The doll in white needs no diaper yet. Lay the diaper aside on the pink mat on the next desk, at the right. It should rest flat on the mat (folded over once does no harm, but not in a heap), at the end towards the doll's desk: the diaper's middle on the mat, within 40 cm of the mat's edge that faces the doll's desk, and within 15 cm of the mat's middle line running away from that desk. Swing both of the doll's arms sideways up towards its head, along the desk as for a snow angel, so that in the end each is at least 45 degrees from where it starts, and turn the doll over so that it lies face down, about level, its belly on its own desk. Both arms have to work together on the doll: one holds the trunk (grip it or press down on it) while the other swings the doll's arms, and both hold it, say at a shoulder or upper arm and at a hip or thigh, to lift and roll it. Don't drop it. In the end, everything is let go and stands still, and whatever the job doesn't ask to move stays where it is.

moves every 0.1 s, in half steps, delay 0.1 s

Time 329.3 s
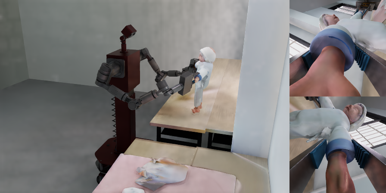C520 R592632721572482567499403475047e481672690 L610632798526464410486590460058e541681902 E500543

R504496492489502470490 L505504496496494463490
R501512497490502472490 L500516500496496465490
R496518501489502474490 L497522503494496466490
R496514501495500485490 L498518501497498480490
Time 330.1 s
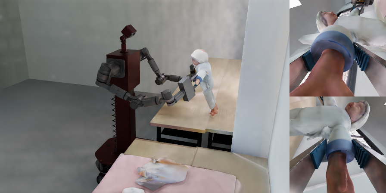C520 R591637721564468570463407492047e484671693 L610639798513452413523586455058e541682889 E500543

R482516504492496484490 L484518508500500477490
R480516505490496484490 L482518508500500477490
R486512503494498489490 L487516507500500483490
R484508503495496493490 L484512508501500485490
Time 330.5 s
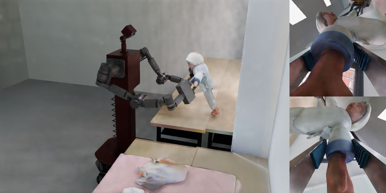C520 R587641721559466573451413499047e484670692 L606643799504450414536581454058e543680888 E500543

R479510505493494492490 L480512509503500484490
R477512506491494493490 L478514510505502483490
R477510506491494493490 L477514512504502482490
R480508505493496492490 L480512509503500484490
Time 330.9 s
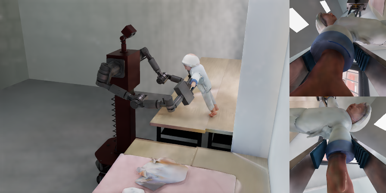C520 R583643723554467578444417503047e484669691 L602646802497452412544578455058e543680889 E500543

R481510507494494494490 L480512509504500486490
R479512507492494494490e497492484 L478514510504502486490
R479510505491494493490e495496485 L476514510504502486490
R477512506491494493490 L476514510504502486490
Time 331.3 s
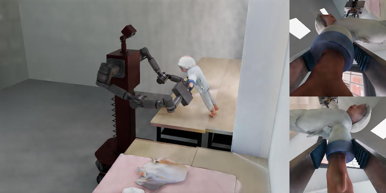C520 R579645724550469581439421507047e483669689 L598648804492454412550575457058e543680892 E500543

R477512508491494493490 L476514510504502486490
R487506505495496498490 L485510505503502490490
R488508502495496498490 L487510505503502490490
R480512505491496493490 L480514509504502486490
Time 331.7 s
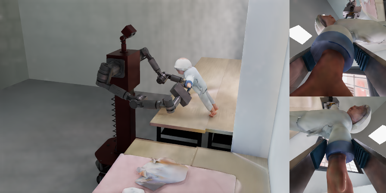C520 R575647725545472585434425510047e483668688 L593650805486458411556571458058e543680894 E500543

R479512507491496493490 L478516510504502486490
R479514507491494493490 L477516508505502485490
R479514507491494493490 L477514508505502485490
R481514507491494493490 L480518509504502486490
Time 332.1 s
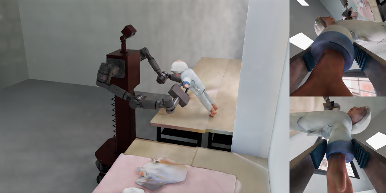C520 R571649726541475588429430513047e483668687 L589653807481462409562567459058e543680897 E500543

R481518507490494491490 L480520509503502484490
R481518507490496491490 L479520507503502484490
R481518507490496491490 L481522507505502483490
R487514505493496492490 L485516505504502488490
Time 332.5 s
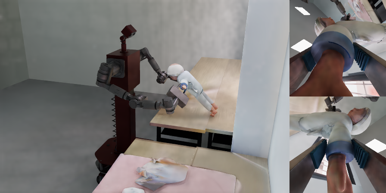C520 R566654727535479591423438516047e483667687 L584658809475468409569560460058e543679899 E500543

R487514505494496494490 L485516505502502489490
R483518506491494493490 L483522506504502486490
R484520508490494491490 L481522507505502483490
R484518508490496491490 L481522507505502485490
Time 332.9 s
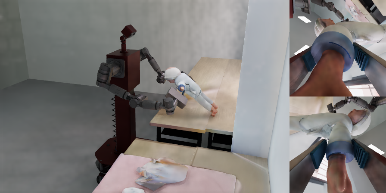C520 R563657729531483594418445517047e483667686 L581662811470473408574554460058e543679901 E500543

R485518505491496493490 L483520506504502486490
R485520505491496493490 L485522505504502486490
R485522505490496491490 L485524505504502486490
R486524507490496491490 L485526505504502486490
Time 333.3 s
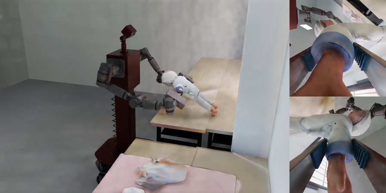C520 R560662730527488595414452519047e483667686 L578666812466479408579547460058e543679903 E500543

R487522507490496491490 L485526505504502486490
R487522505490496491490 L485524505504502486490
R489524504491498493490 L489526504504502488490
R491526505491498493490 L492528503504502488490
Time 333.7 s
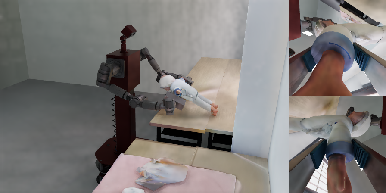C520 R557666731525494597410460520047e483667686 L575671813463485408583540460058e543679904 E500543

R493528505490496491490 L492528501505502485490
R493526505492496490490 L494528500504502486490
R493526505493498492490 L494528502504502488490
R494518502494498496490 L494520502504502492490
